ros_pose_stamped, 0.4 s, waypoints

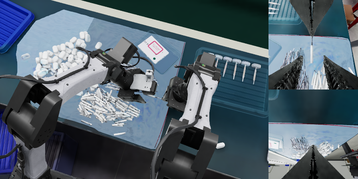R 373 -134 69, -2 42 -91, -100 -4 1, 2. L 367 -60 69, 0 -65 -76, -100 -3 2, 53. Camera 75 -115 890, 34 11 -93, 30 -95 0
right_pose: {position: {x: 0.3731, y: -0.1345, z: 0.0686}, orientation: {x: -0.702, y: 0.679, z: 0.157, w: 0.146}}
right_gripper: {position: 0.0018}
left_pose: {position: {x: 0.3670, y: -0.0599, z: 0.0686}, orientation: {x: 0.675, y: -0.653, z: 0.240, w: 0.245}}
left_gripper: {position: 0.0529}

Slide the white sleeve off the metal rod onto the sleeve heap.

right_pose: {position: {x: 0.3731, y: -0.1345, z: 0.0686}, orientation: {x: -0.704, y: 0.677, z: 0.162, w: 0.142}}
right_gripper: {position: 0.0000}
left_pose: {position: {x: 0.3695, y: -0.0617, z: 0.0654}, orientation: {x: 0.678, y: -0.652, z: 0.240, w: 0.241}}
left_gripper: {position: 0.0538}
